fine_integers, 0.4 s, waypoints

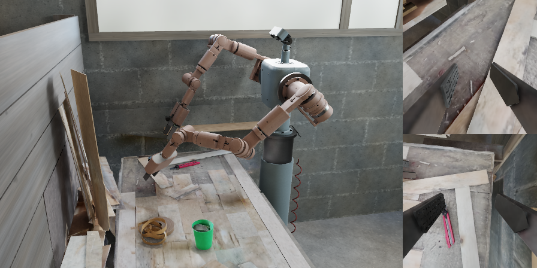R 597 -152 166, 50 9 -86, 18 -98 0, 82. L 693 111 44, 44 -45 -78, -70 -71 2, 50. Camera 600 1777 870, -9 -93 -34, -100 10 0
59745,-15245,16630,-29730,-2757,-8136,8200,69309,11096,4401,25366,-10258,8825,4986

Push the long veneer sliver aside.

59766,-15308,16625,-29739,-2741,-8145,8200,71516,10870,4153,25681,-8158,10575,4958
